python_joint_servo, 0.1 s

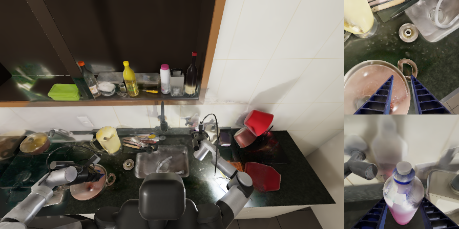R joints -53 -60 39 -101 -20 59 -27, 623 -283 150, 90 -8 -43, -9 -100 1, 53. L joints -54 140 -64 -126 141 39 132, 290 376 182, 42 -27 -87, -54 -84 0, 35. Camera -62 -55 1107, 67 -2 -75, -2 -100 0
right.servo_j([-0.923, -1.053, 0.688, -1.761, -0.349, 1.025, -0.463])
right.gripper.move(0.053)
left.servo_j([-0.939, 2.452, -1.122, -2.205, 2.460, 0.688, 2.307])
left.gripper.move(0.035)

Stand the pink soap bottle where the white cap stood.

right.servo_j([-0.921, -1.058, 0.686, -1.764, -0.358, 1.017, -0.470])
right.gripper.move(0.042)
left.gripper.move(0.036)
